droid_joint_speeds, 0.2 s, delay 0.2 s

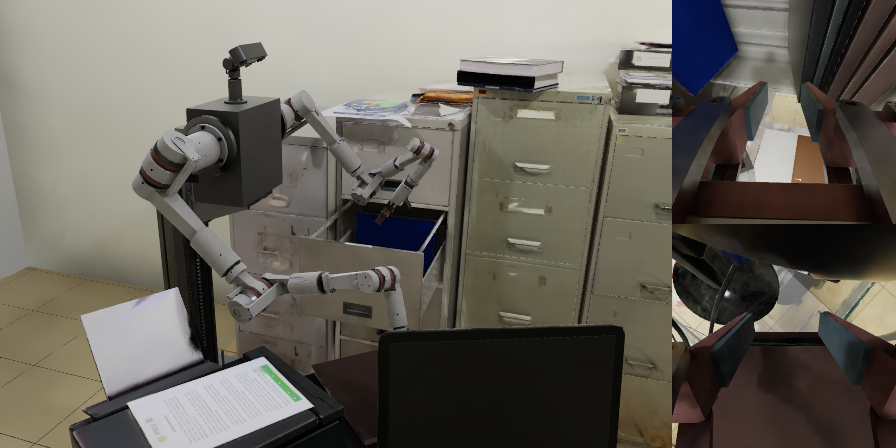R joints 141 -85 -72 -60 -23 87 25, 686 -527 154, 30 -31 -90, -71 -70 0, 56. L joints -124 -73 126 -103 -70 148 -70, 343 378 276, -57 16 -80, -3 -98 -18, 31. Camera 902 -1615 1007, -32 88 -34, 94 34 0

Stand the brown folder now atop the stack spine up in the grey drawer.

[-0.06, -0.02, -0.01, -0.09, 0.00, 0.03, -0.01, 0.29, 0.00, 0.00, 0.00, 0.00, 0.00, 0.00, 0.00, 0.60]
